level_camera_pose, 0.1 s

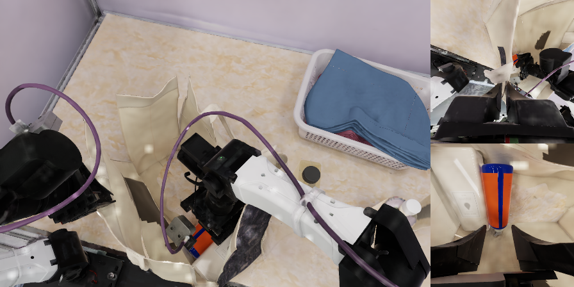R 28 723 194, -15 97 -16, -70 1 71, 61. L -175 537 167, 29 84 47, 83 -46 32, 6. Camera 801, 1 89 45, 100 -2 0
R507681298485597484430501571061 L456634292529584547583454532006

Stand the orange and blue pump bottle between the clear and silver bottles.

R505683299485597484430501571061 L456634292529584547583454532000
